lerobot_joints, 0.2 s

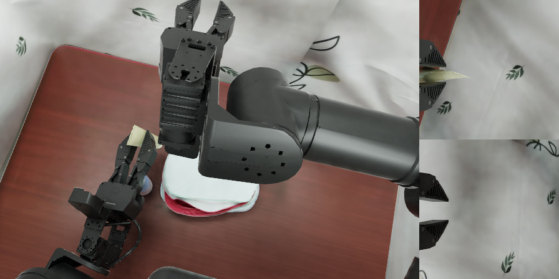R joints -107 -15 80 -104 39 -6 98, 512 100 445, 85 5 -52, -5 100 3, 29. L joints 52 7 -3 -145 19 4 9, 356 207 154, 98 0 -18, 5 -95 30, 23. Camera 156 7 1018, 26 7 -96, 25 -97 0
{"right_j1.pos": -106.8, "right_j2.pos": -14.9, "right_j3.pos": 79.6, "right_j4.pos": -103.8, "right_j5.pos": 39.4, "right_j6.pos": -6.4, "right_j7.pos": 98.1, "right_grip.pos": 27, "left_j1.pos": 51.7, "left_j2.pos": 7.3, "left_j3.pos": -3.1, "left_j4.pos": -144.7, "left_j5.pos": 18.9, "left_j6.pos": 3.6, "left_j7.pos": 9.5, "left_grip.pos": 21}

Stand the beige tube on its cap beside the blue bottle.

{"right_j1.pos": -106.8, "right_j2.pos": -14.9, "right_j3.pos": 79.6, "right_j4.pos": -103.8, "right_j5.pos": 39.4, "right_j6.pos": -6.4, "right_j7.pos": 98.1, "right_grip.pos": 28, "left_j1.pos": 65.3, "left_j2.pos": 6.9, "left_j3.pos": 4.9, "left_j4.pos": -144.6, "left_j5.pos": 17.4, "left_j6.pos": -2.2, "left_j7.pos": 9.0, "left_grip.pos": 5}
